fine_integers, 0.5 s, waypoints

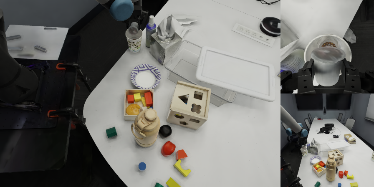R 461 309 159, 0 0 -100, -98 18 0, 38. Camera 446 -373 791, 3 45 -89, 100 -7 0
46106,30851,15930,-20163,24084,4,3802

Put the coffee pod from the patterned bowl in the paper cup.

46111,30824,13956,-20155,24076,7,0
